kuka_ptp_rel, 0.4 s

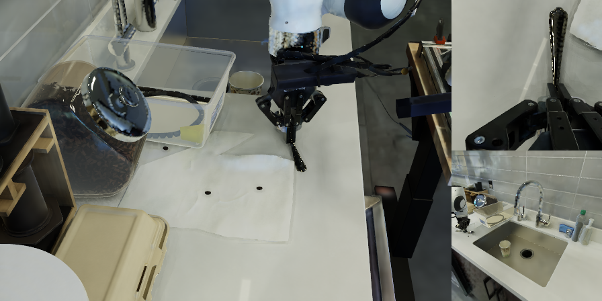R joints 17 22 20 -120 -2 144 110, 461 380 183, -4 13 -99, 95 30 0, 7. Camera 492 1124 767, 9 -76 -64, -99 -11 -1

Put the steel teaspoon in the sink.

PTP_REL {A1 -1.04, A2 -4.17, A3 0.70, A4 0.29, A5 1.97, A6 -4.30, A7 -1.45}
GRIP(0.1)
